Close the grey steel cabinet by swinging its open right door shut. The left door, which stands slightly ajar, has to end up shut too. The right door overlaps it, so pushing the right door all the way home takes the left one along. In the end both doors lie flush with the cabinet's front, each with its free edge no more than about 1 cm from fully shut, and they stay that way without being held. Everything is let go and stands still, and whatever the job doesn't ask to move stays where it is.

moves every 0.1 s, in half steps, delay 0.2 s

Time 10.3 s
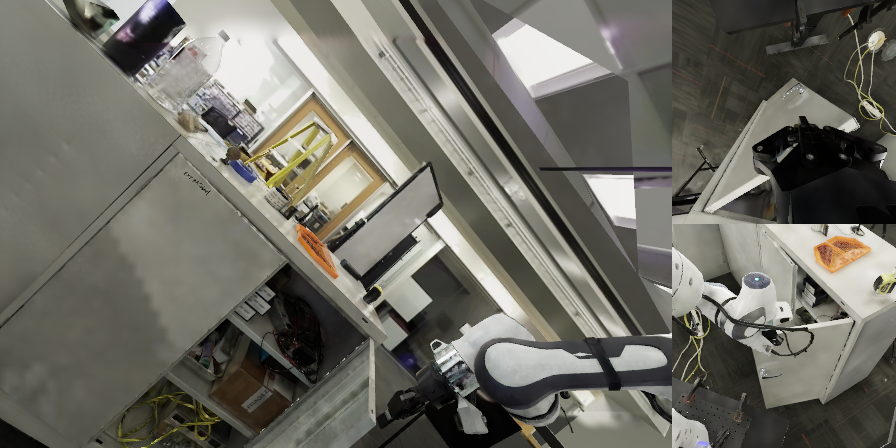C503 R601559387495600505423499437000e647417307

R498504518
R500500515
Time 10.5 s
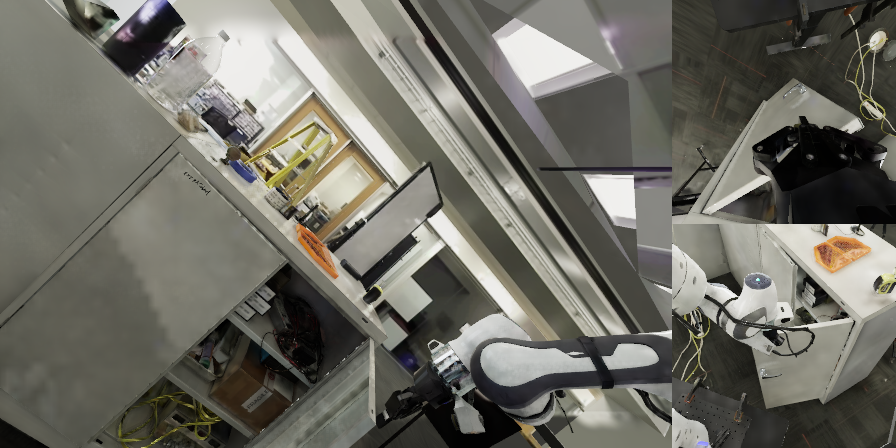C503 R601560387495600505423499436000e646417309

R499498513
R501498513
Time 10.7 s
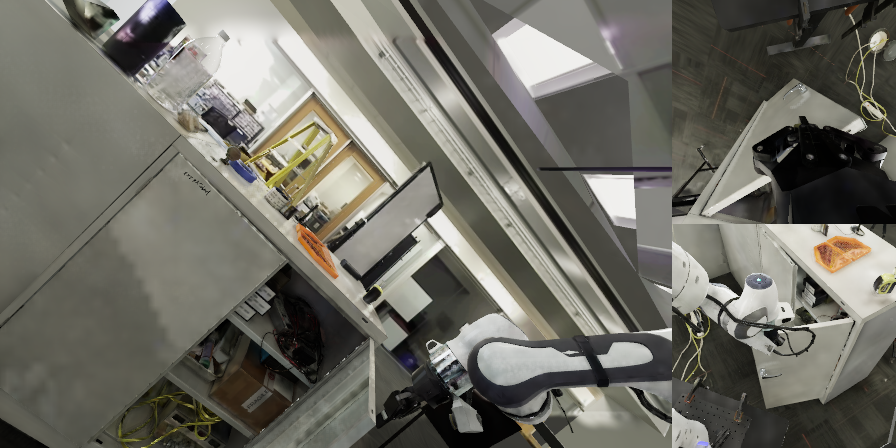C503 R601561388496600504423500436000e645418309

R501498513
R500498511
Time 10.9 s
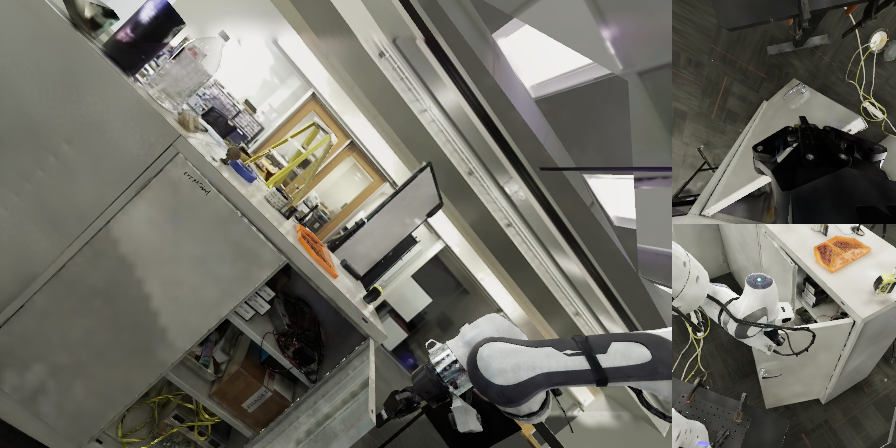C503 R601561388496600504423500436000e645418310

R501500508
R502500506
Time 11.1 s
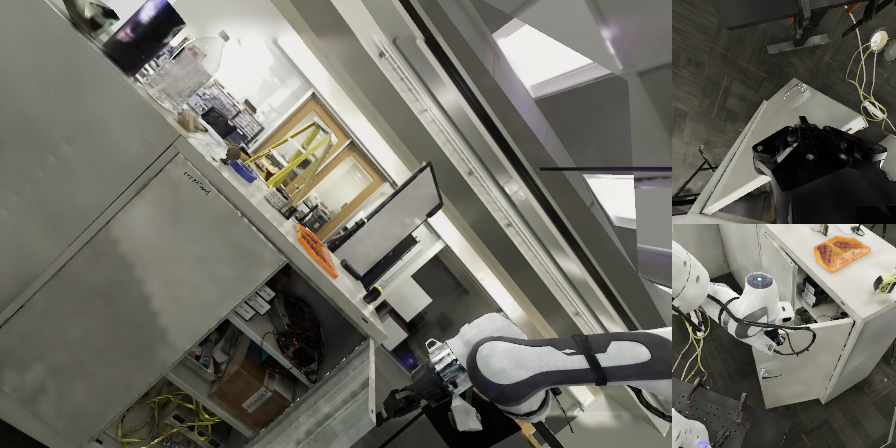C503 R601561389496600505423500436000e645418310

R503500503
hold
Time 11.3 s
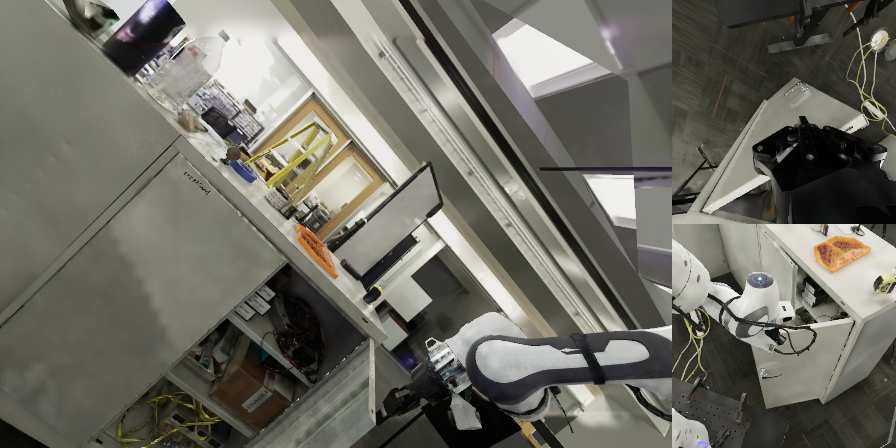C503 R601561389496600505423500436000e645418310

hold
hold
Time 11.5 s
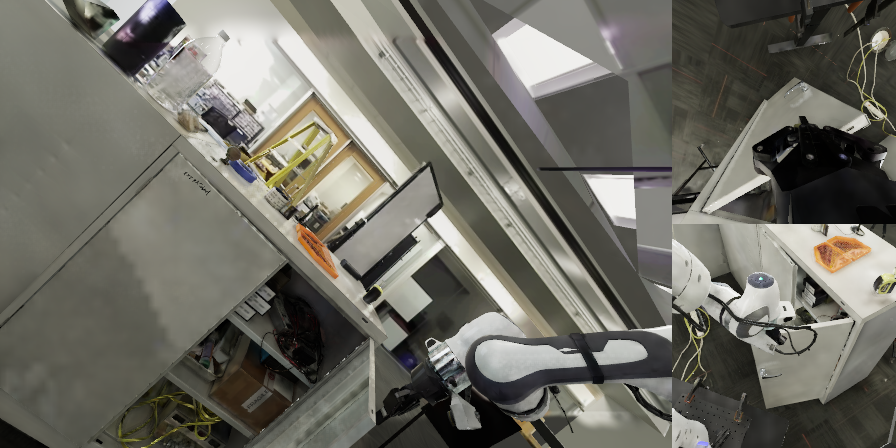C503 R601561390496600505423500436000e645418310

hold
R489500500503500501500
R477500501503502503500
R467502502
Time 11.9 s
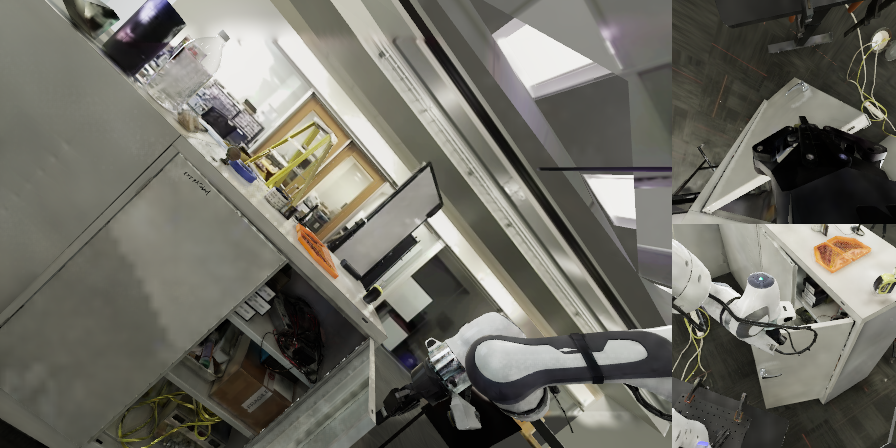C503 R601561390496600505423500436000e645418310

R457504500503504503500
R451506500503506503500
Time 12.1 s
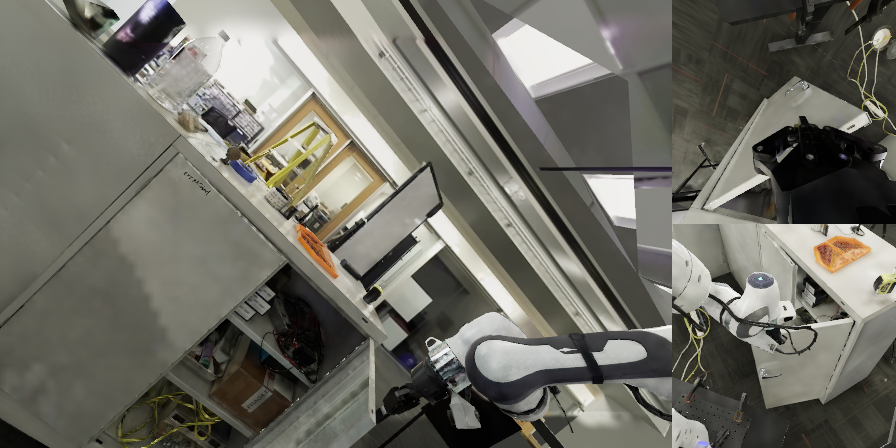C503 R600560390495600506423500436000e645418310

R447506502504508505500
R445506502504508505500
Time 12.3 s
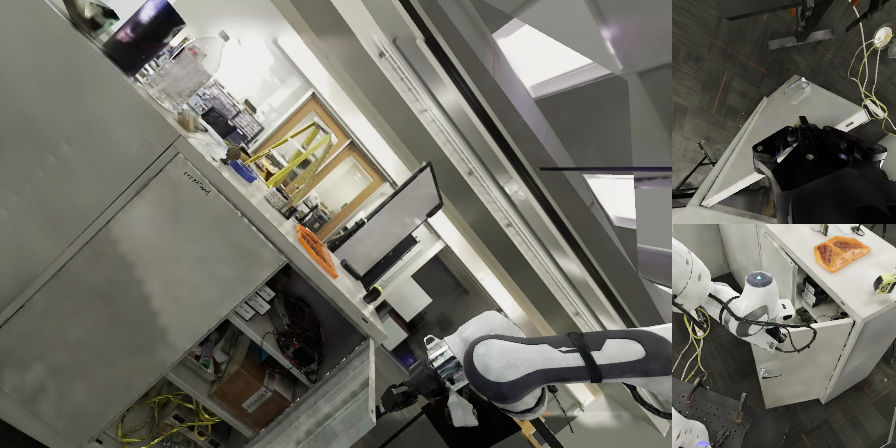C503 R598560391495600508424501435000e644418311

R443506503504508505500
R432506508506510504500
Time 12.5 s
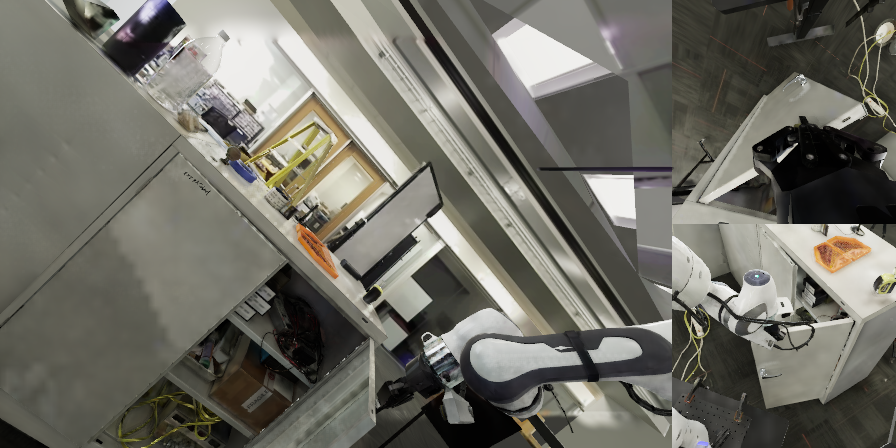C503 R596561391494599509423501436000e643418311

R423506511507510506500
R412508516509510507500
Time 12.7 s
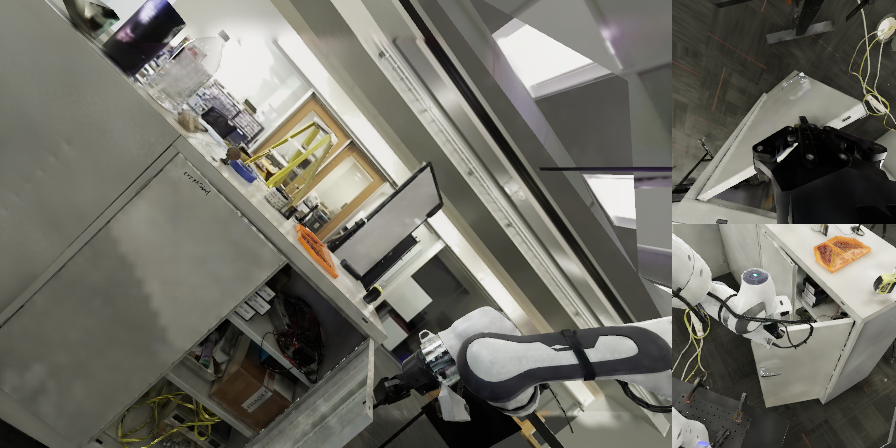C503 R594561392493599510423501436000e642419312

R405508520509510507500
R401510528511512506500
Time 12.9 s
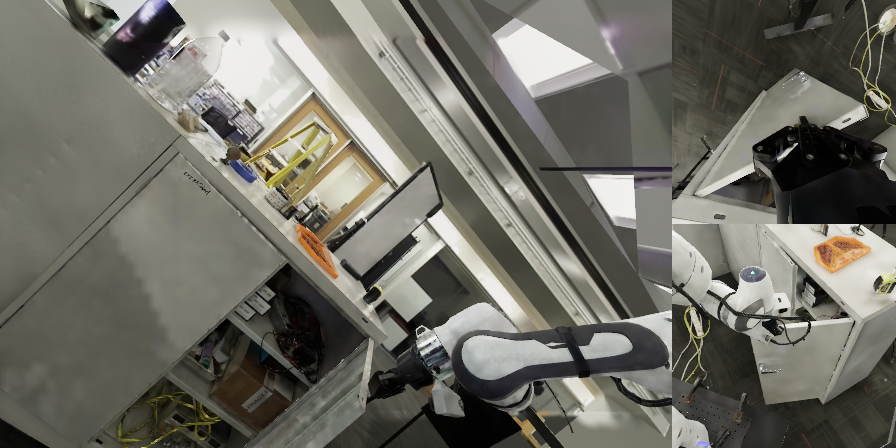C503 R589561393492599512422501438000e640419313

R401510533511512506500
R401512539511512506500
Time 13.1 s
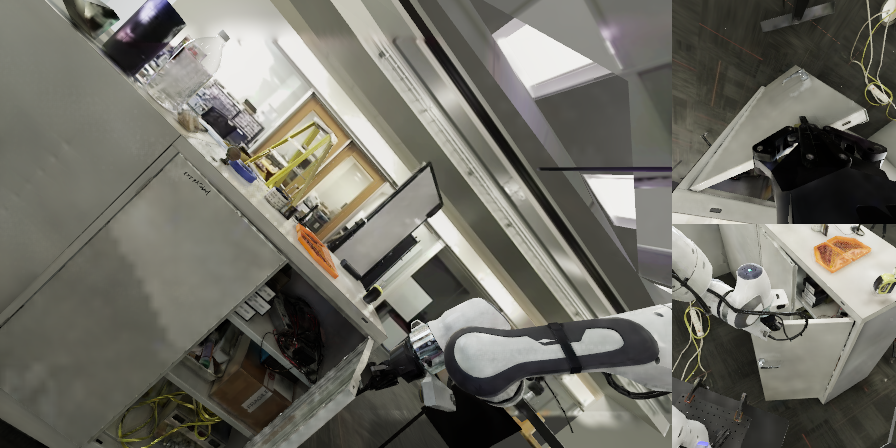C503 R582561395490598516421501439000e637420315

R403512543511510506500
R406514546511510506500
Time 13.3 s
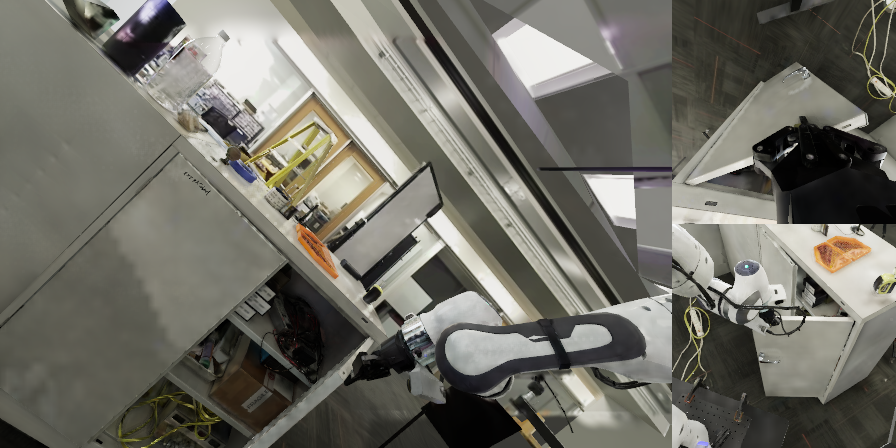C503 R577561397489598518419502441000e634421317

R408514551511510506500
R412514556511512506500
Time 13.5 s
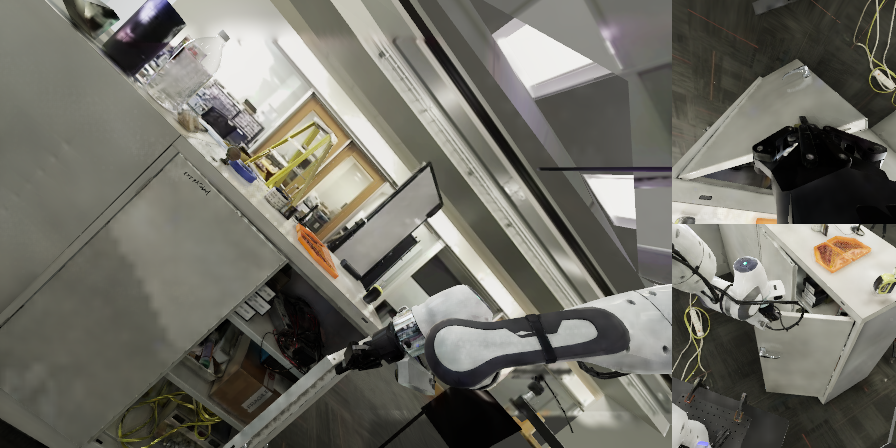C503 R570561400487597521418502442000e631423319

R414514560513512506500
R417512563514512507500
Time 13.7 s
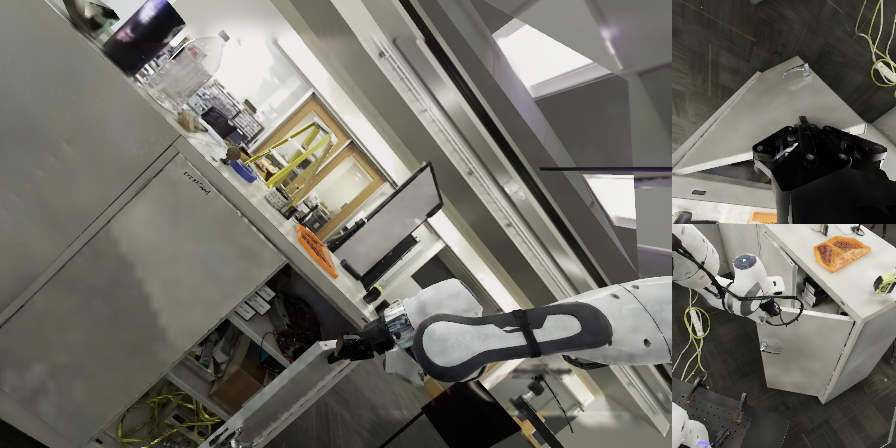C503 R564562403486596524417502444000e627425321

R418512565514510507500
R421514568514510507500
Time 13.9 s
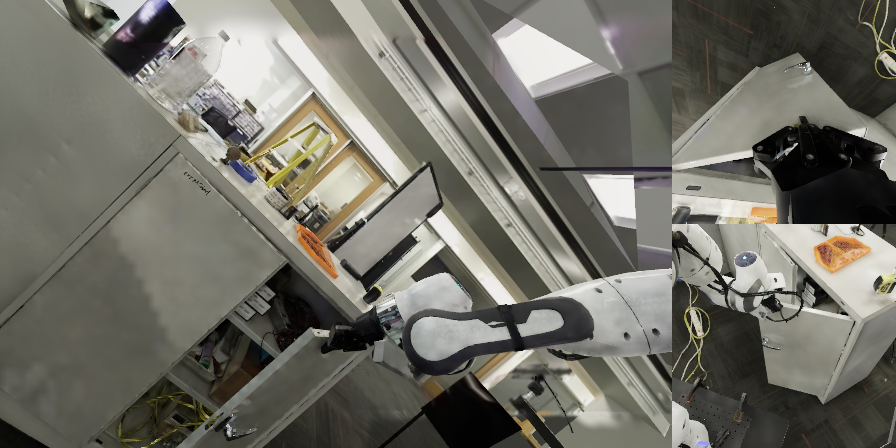C503 R558562407485595527416502446000e623427323

R423514571513510506500
R424514575513510506500
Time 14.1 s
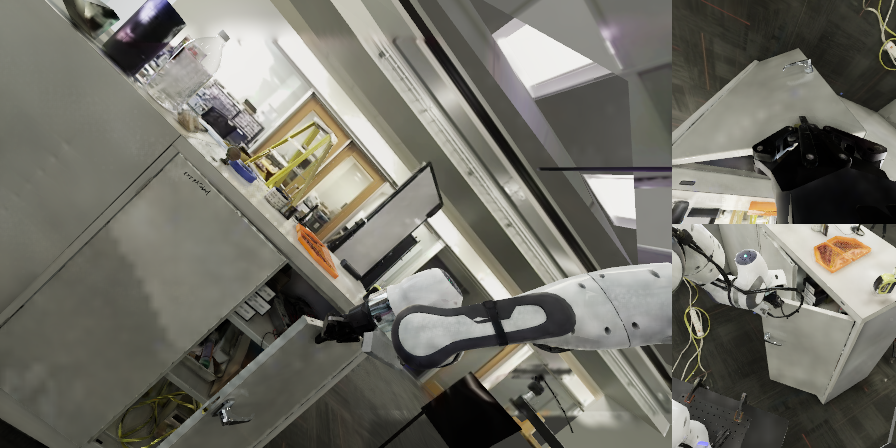C503 R552563413483593532415502448000e618431326

R425512577513510506500
R428512580514510507500
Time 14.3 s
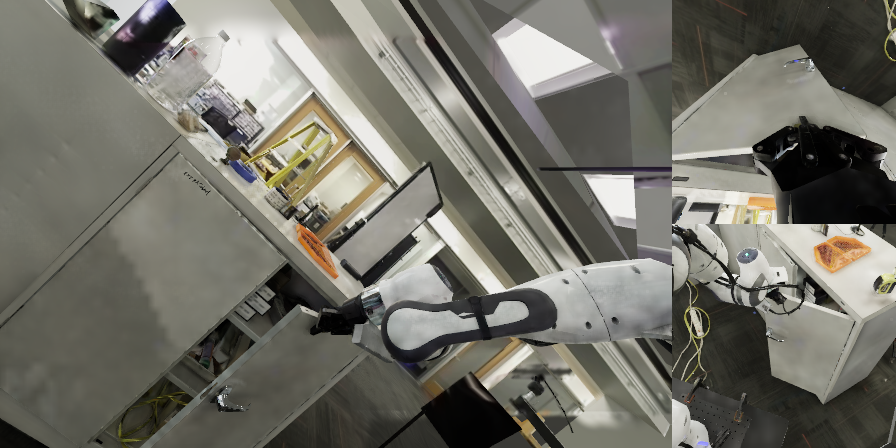C503 R547563418482592535414502450000e614434327

R431512581514510507500
R434514584514512507500
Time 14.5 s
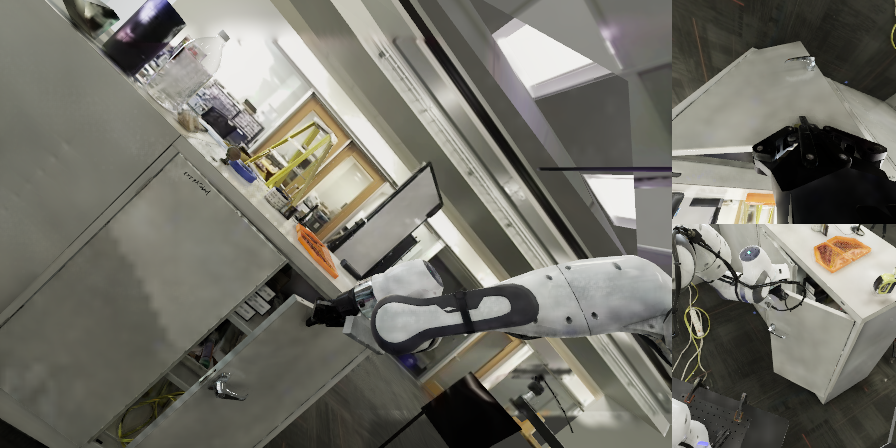C503 R544563422482591537413502451000e611436329

R437514585512512508500
R439514586512510508500
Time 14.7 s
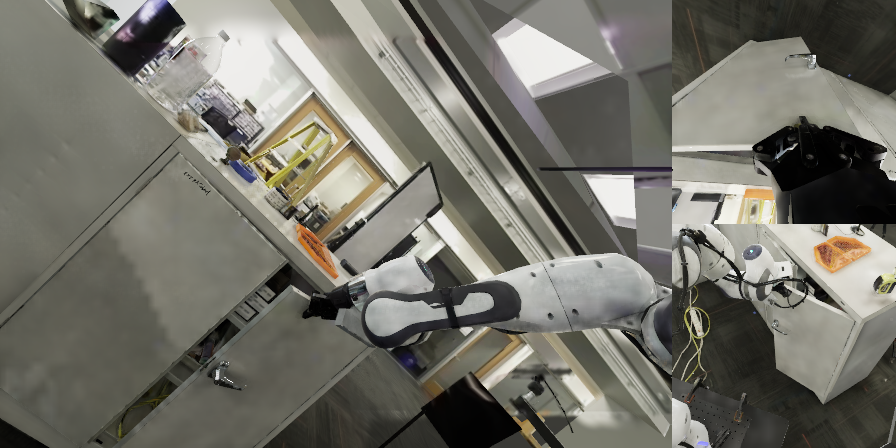C503 R539564429480589541412502453000e607441331

R441514586513510510500
R449514583513510510500
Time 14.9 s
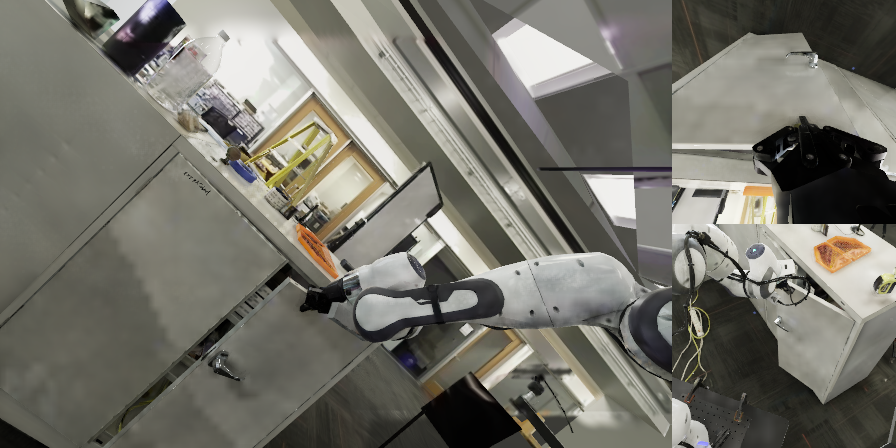C503 R535564436480587544411503455000e605445333

R454514580511510511500
R458512574510510509500
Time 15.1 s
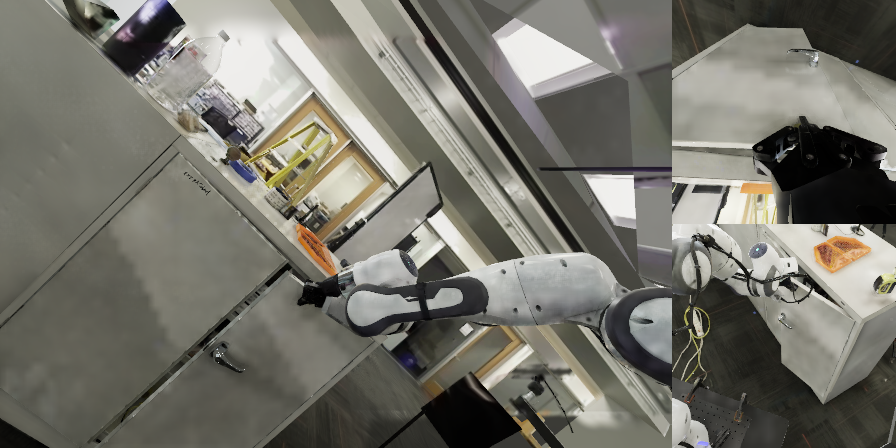C503 R532564441480586548410503456000e602449335

R462512567508510510500
R470510549506508509500
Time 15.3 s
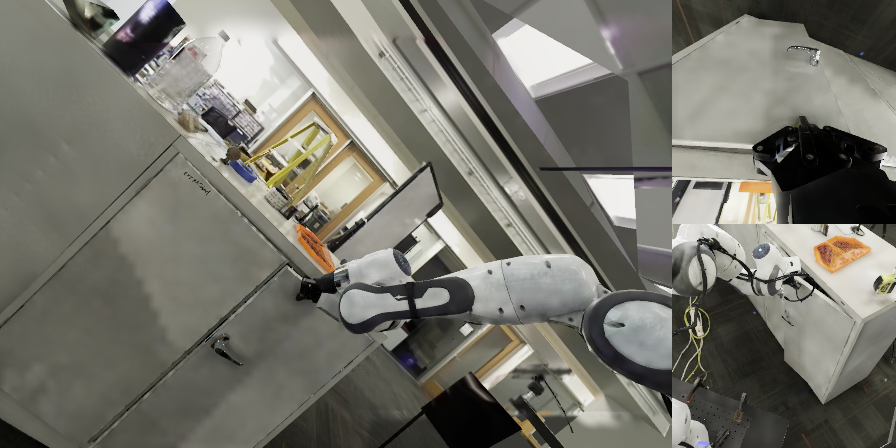C503 R530565447479584551410503457000e600453337

R470508540503508507500
R475508536503508507500
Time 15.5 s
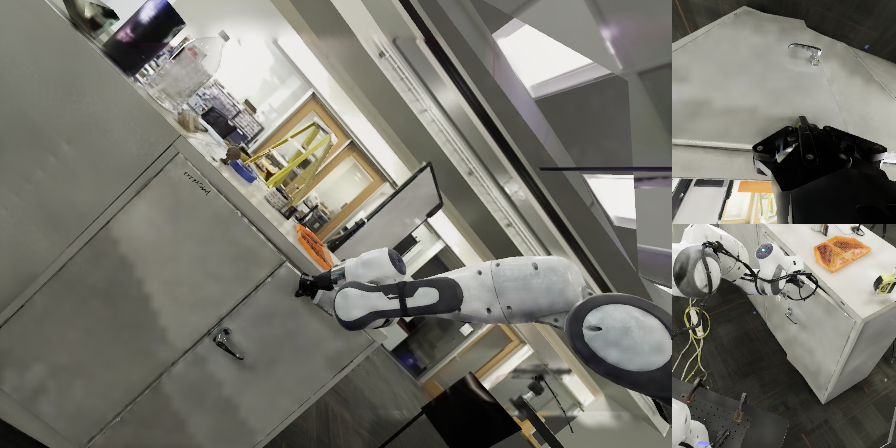C503 R528565452479582553409503459000e599456339

R478506530503508507500
R481506527500508506500
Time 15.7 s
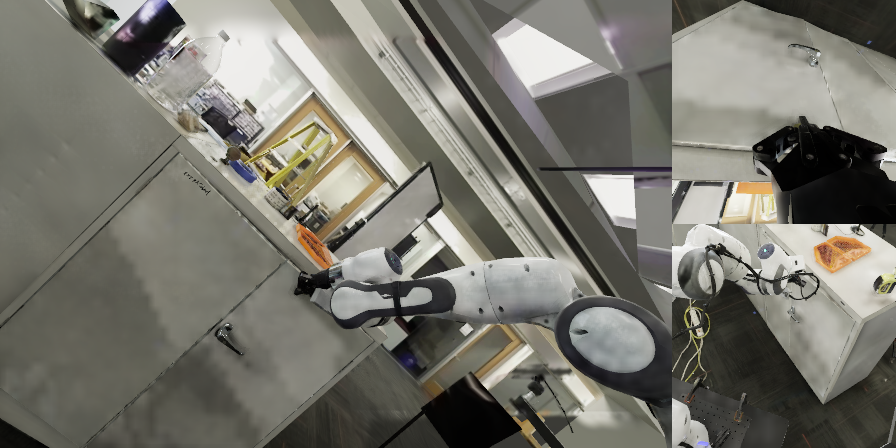C503 R528566454479582554409503459000e598458340

R481508523500506506500
R483508522500506506500
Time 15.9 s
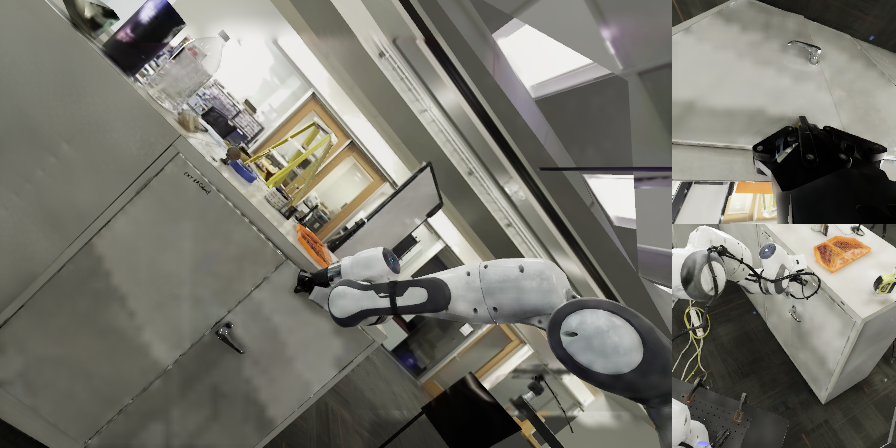C503 R527566457478580555408503460000e597461341

R485508517500506506500
R485508517500506506500
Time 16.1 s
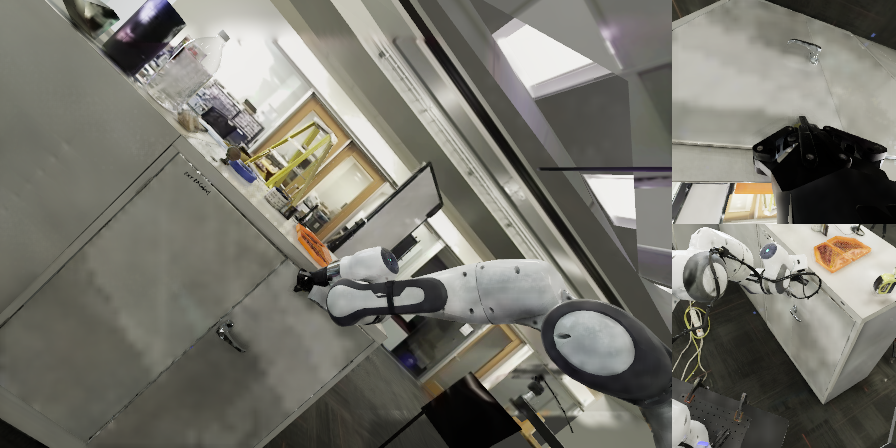C503 R526566458478580556408503460000e597462342

R485506517500506506500
R486506514500506506500
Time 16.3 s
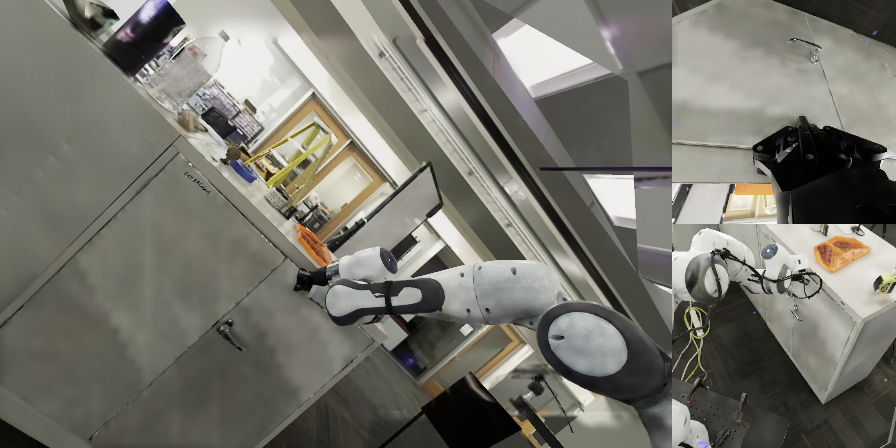C503 R526566460478579557408503461000e597463343

R488504509498506505500
R489504504498506505500
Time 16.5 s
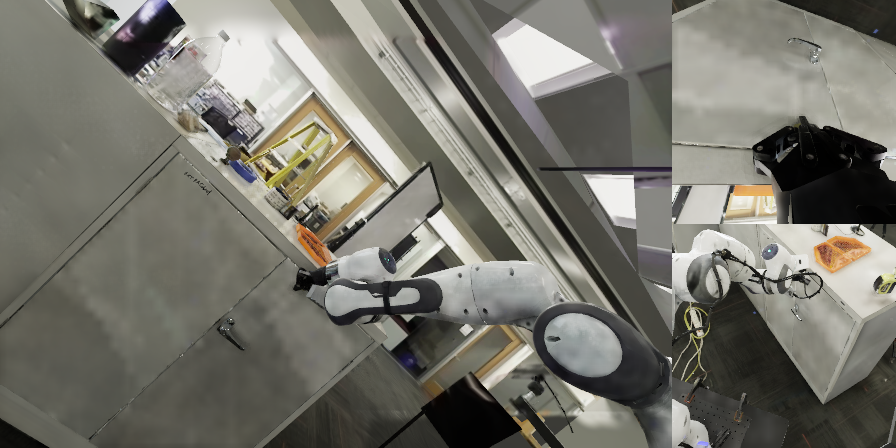C503 R525566461478579557408502461000e597464343

R490504502498506505500
R490504502498506505500
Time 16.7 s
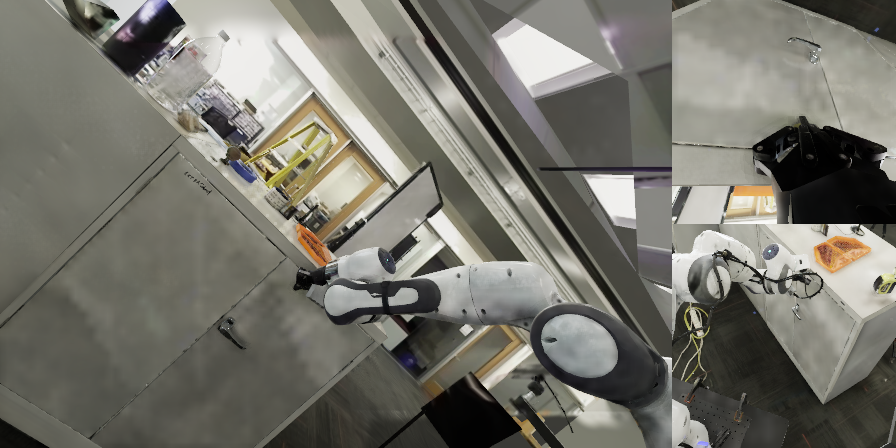C503 R525566462478579557408502461000e597464343

R488504503498506505500
R490504502
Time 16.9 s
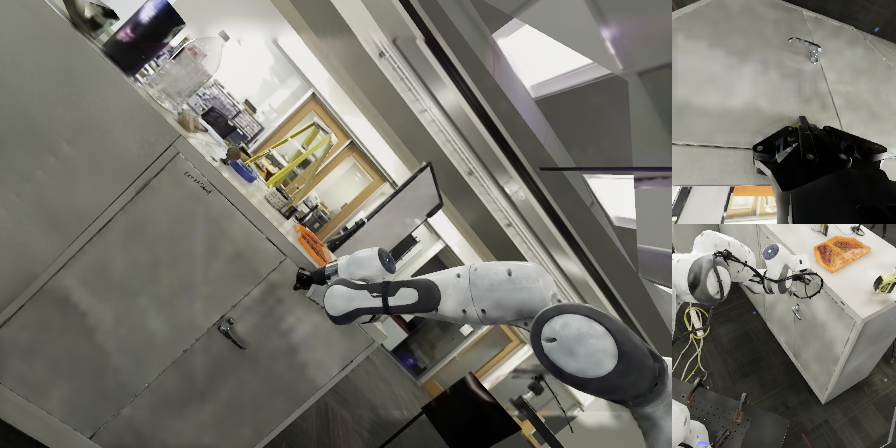C503 R525566462478579557408502461000e597465343

R490504502
R493502503
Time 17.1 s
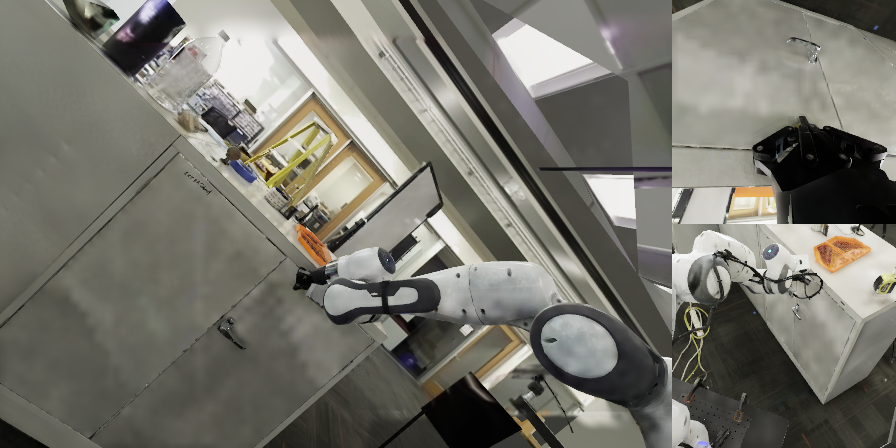C503 R525566462478579557407501463000e597465343

R494502502
R495500504
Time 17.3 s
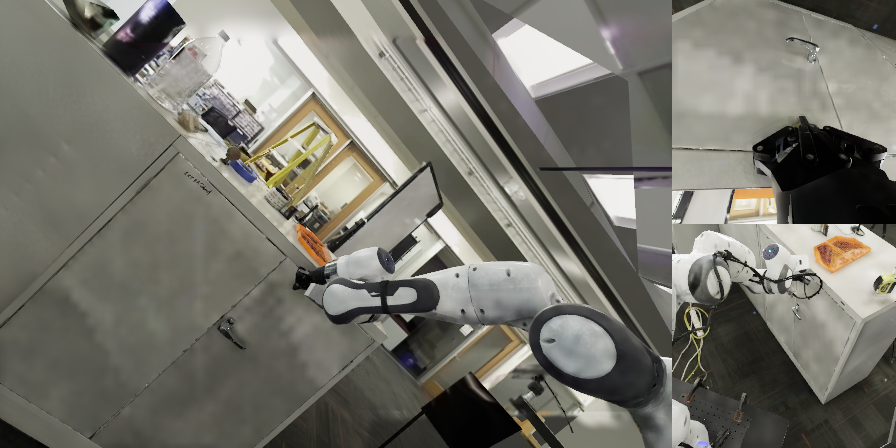C503 R525567462478579557407500463000e597465343

R497500503
hold
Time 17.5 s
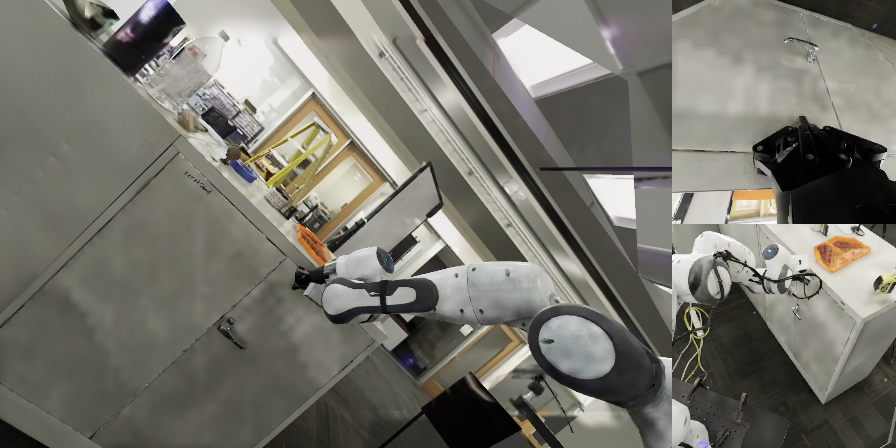C503 R524567462478579557407500464000e596465343

R500498504
R500498504
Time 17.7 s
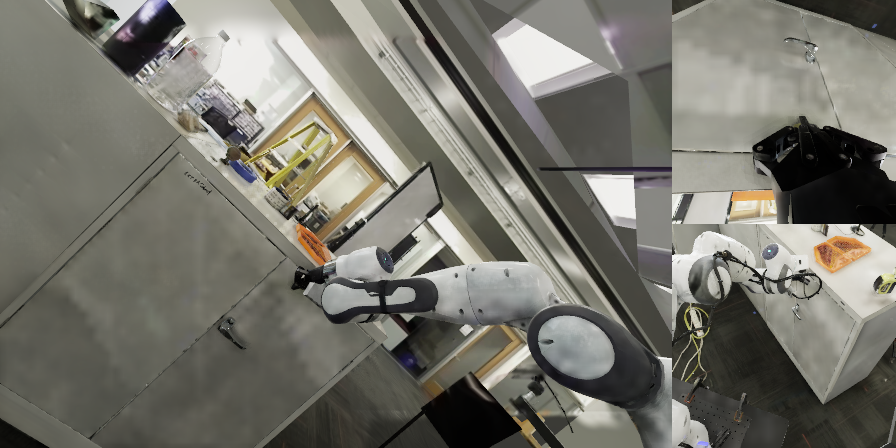C503 R524567462478579557407500464000e596465343

R501498504
R501498504
R501498504
R501498504
R501498504
R504484483500500500540
R507472463500500500540
R512452444500500500540
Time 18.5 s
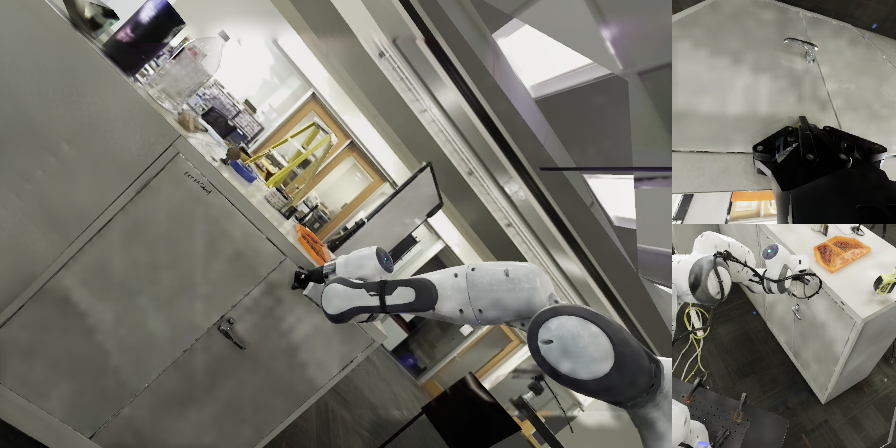C503 R524567462478579557407500464001e596466343

R521436427499500498540
R529422415499500498540
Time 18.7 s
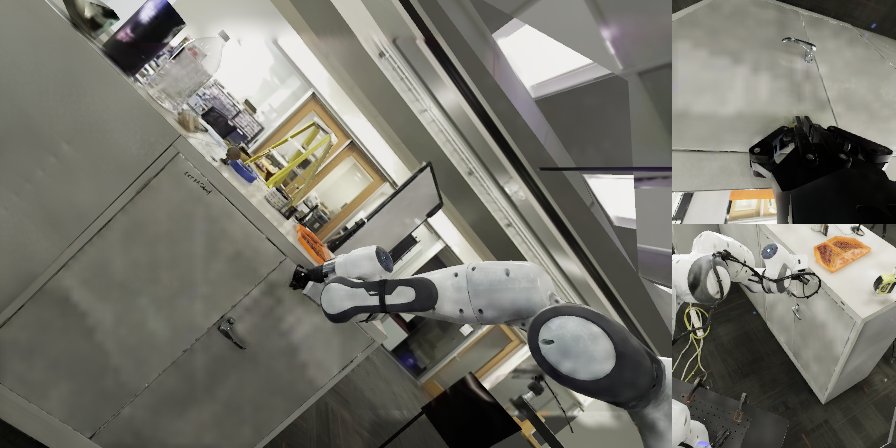C503 R523566461477579557407500463017e596465342

R533414410497500499540
R536422417495500498540
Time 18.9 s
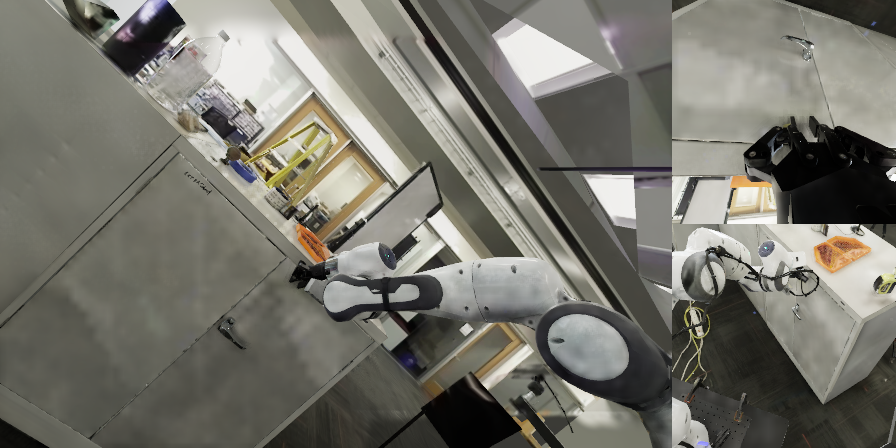C503 R522562459477578558407500463036e595462340

R539432424495500498538
R538458438493500498529
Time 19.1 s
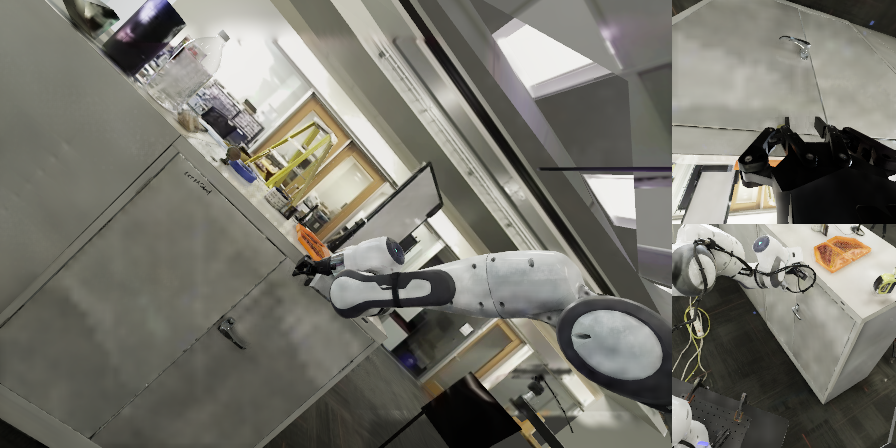C503 R522557456477577559407500463050e595458337

R538482449492500497519
R534496456494500496510
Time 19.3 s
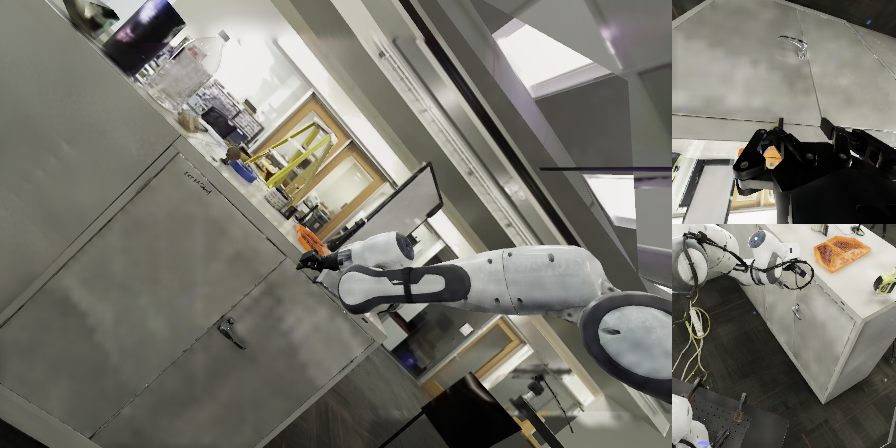C503 R522550453476577560407500463073e597453333

R530504460493500494500
R527504464493498494500
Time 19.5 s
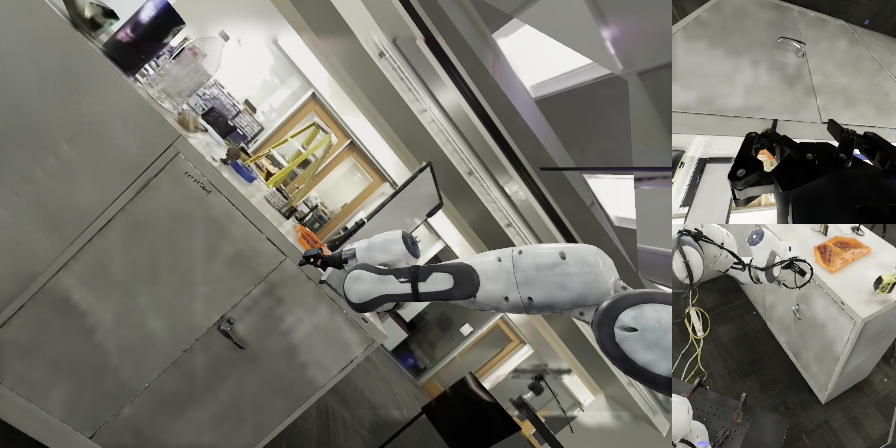C503 R523548452476577559407499464088e598451332

R525500464494498496500
R524500467494498496500
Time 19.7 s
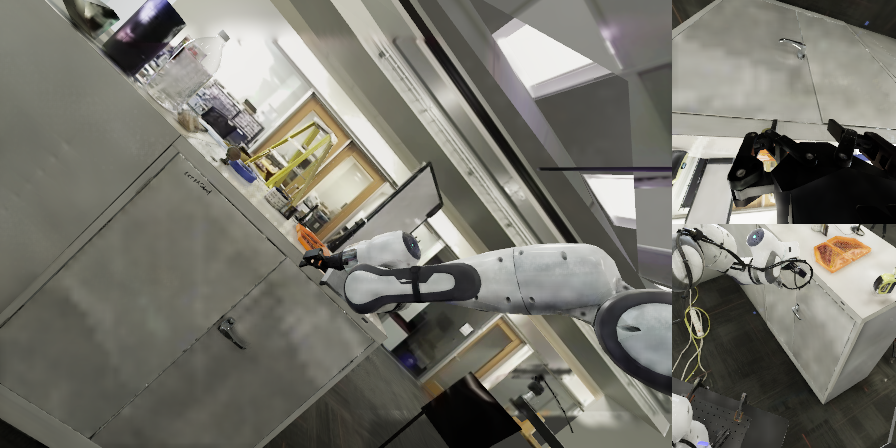C503 R523549451476577559407499464088e598450331

R524504473496500495500
R520508479
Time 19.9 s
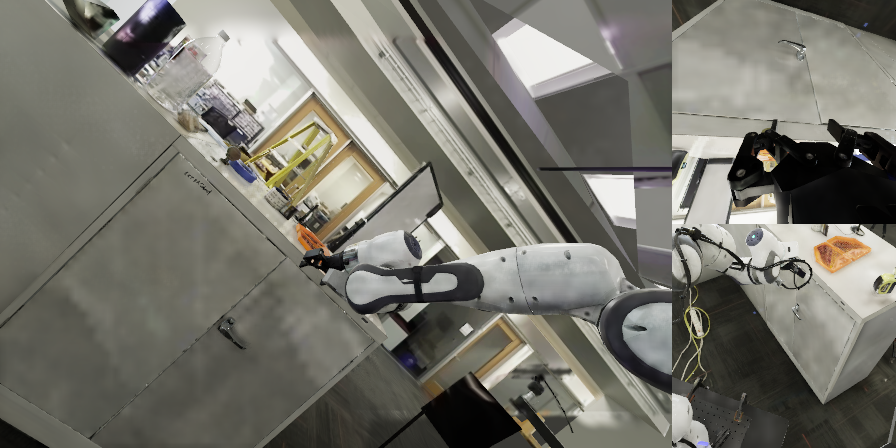C503 R524548450476577559407499463088e598449331

R515512488
R507510497
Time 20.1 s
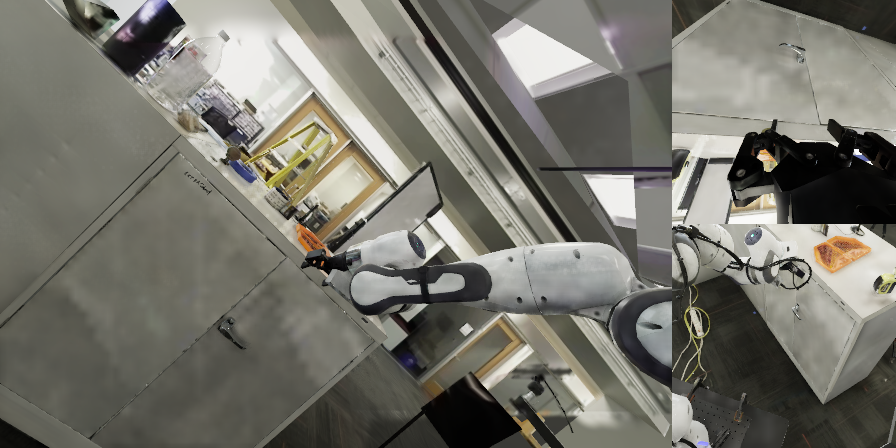C503 R525547448477578558407500463088e600447330

R501506504
R498502507
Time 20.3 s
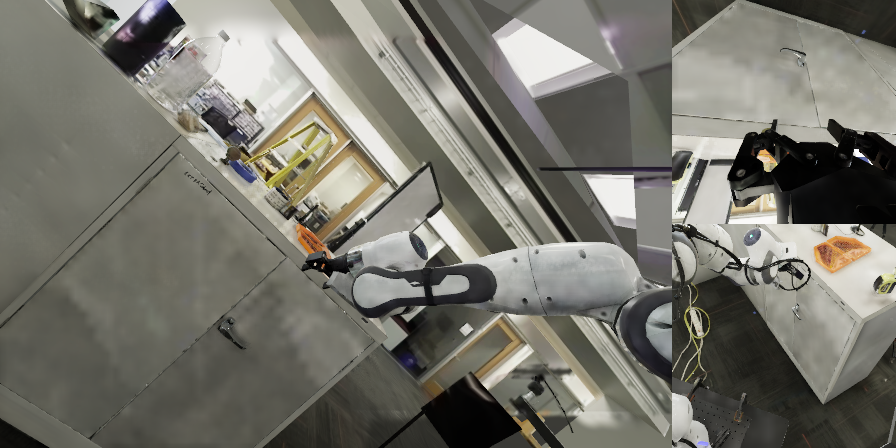C503 R526548446477579557407500463088e600446329

R495500509
R494500507
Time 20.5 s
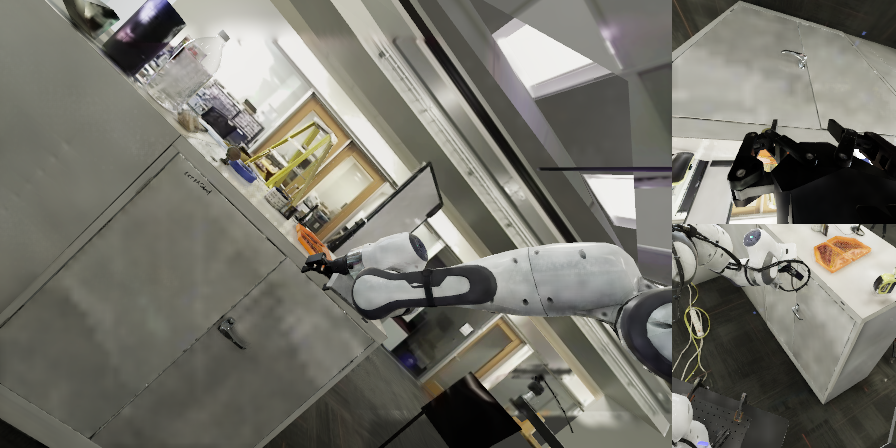C503 R527549446478579557407500463088e600446329

R494500507
R494502507
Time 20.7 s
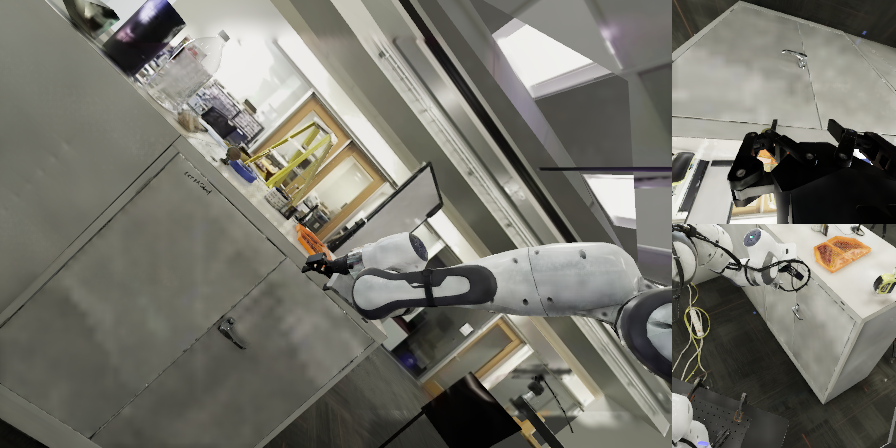C503 R527549446478579557407500464088e600446329

R494502507
R494502507
R494502507
R496502506
R498502505
R500502504
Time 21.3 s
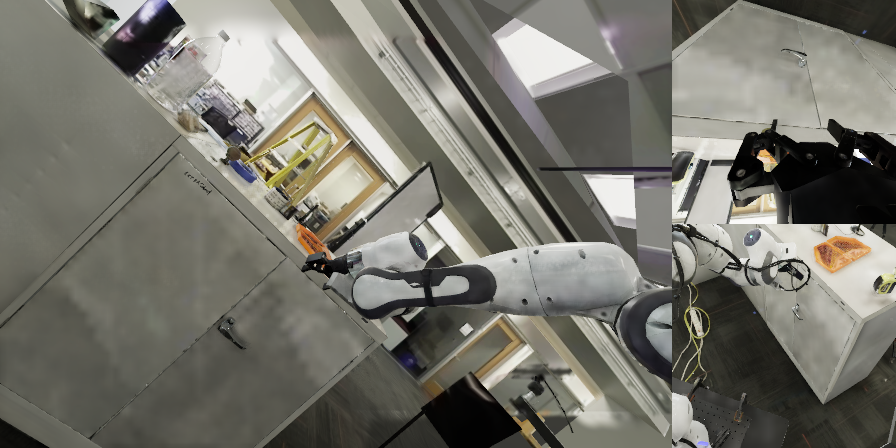C503 R527548446478579557407500464088e600446329

hold
hold
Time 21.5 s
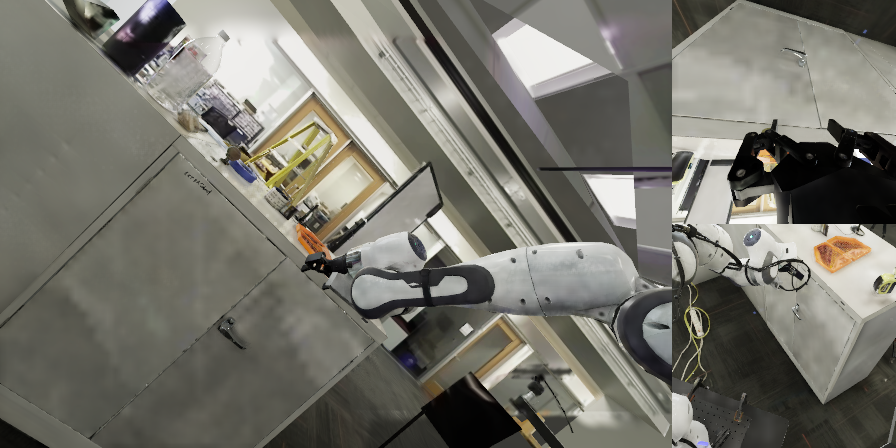C503 R526549447478579557407501463088e599447329

hold
hold
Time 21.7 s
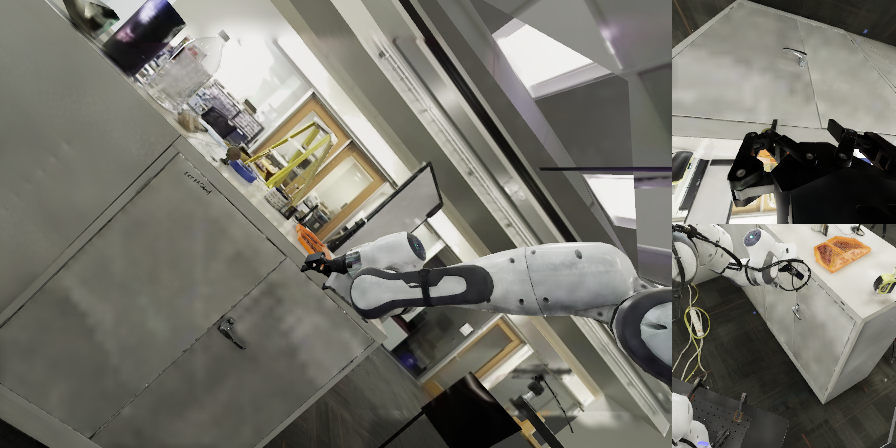C503 R526549447478579557407501464088e599447329

hold
hold
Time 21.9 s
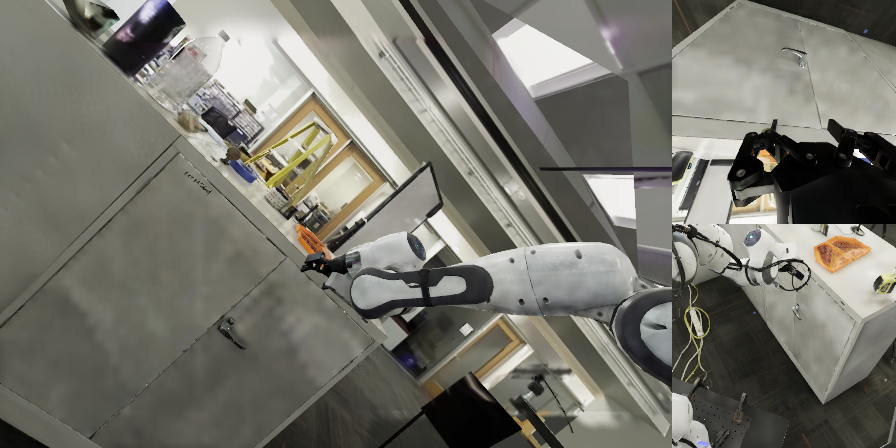C503 R526549447478579557407501464088e599447329

hold
hold
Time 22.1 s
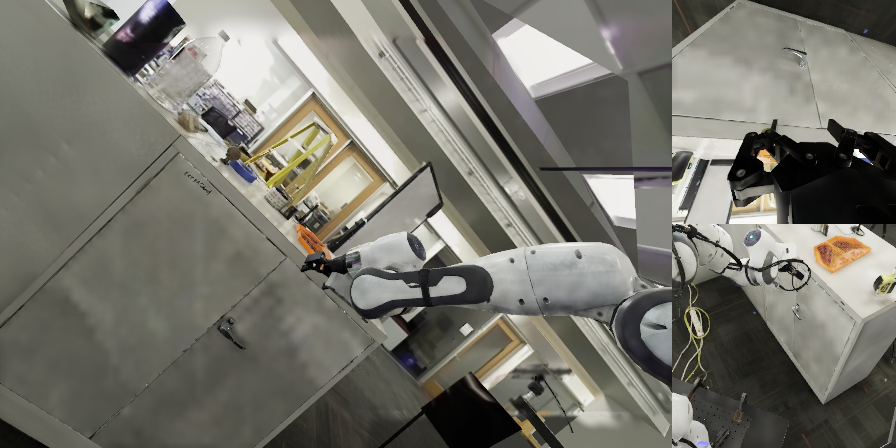C503 R526549447478579557407501464088e599447329

hold
hold
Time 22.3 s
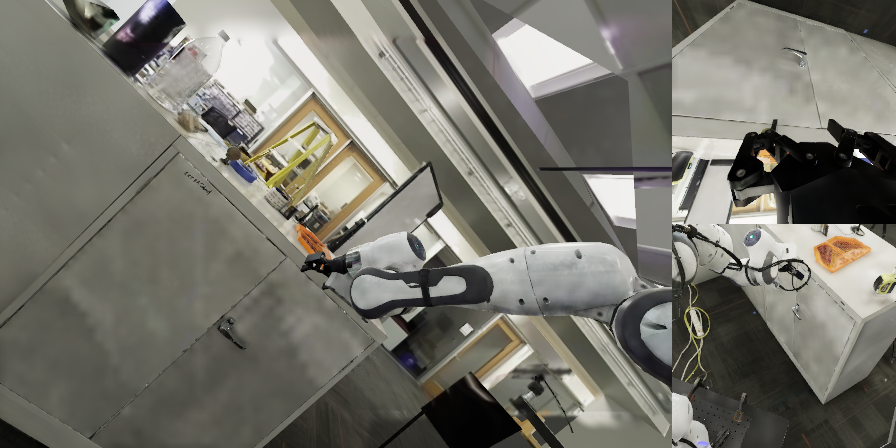C503 R526549447478579557407501464088e599447329

hold
hold
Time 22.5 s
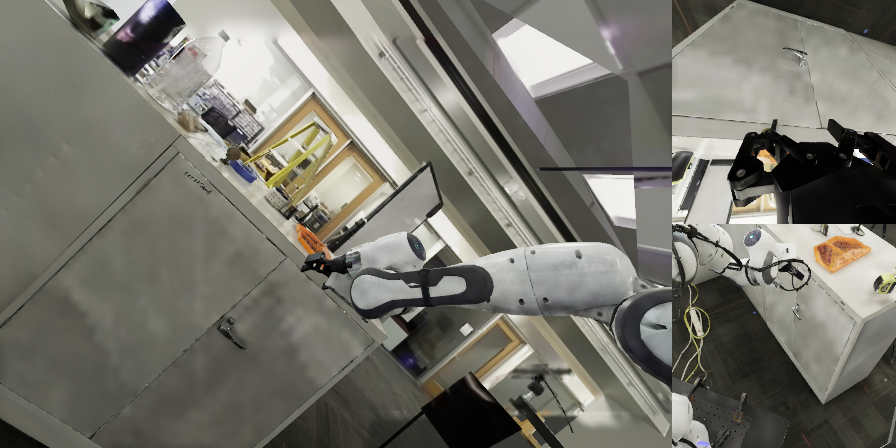C503 R527549447478579557407501464088e599447329

hold
hold
